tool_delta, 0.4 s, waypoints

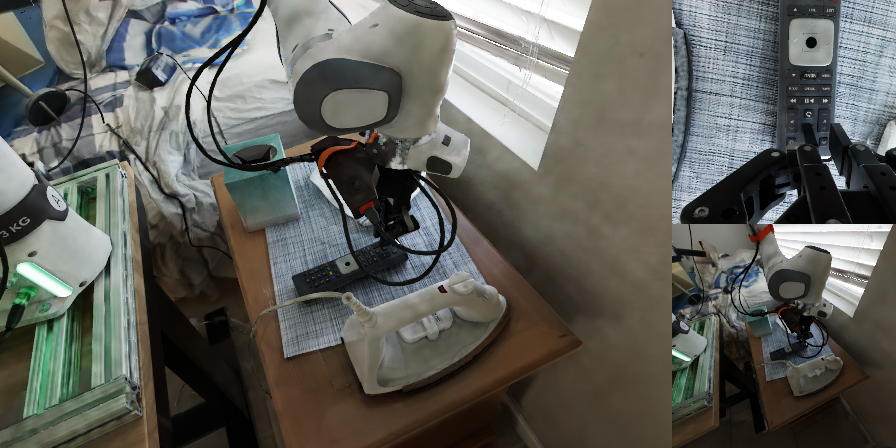R 12 486 410, -16 99 -1, -40 -6 91, 17. Camera 542, -10 73 67, 99 13 0

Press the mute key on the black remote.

R504499502499506500483
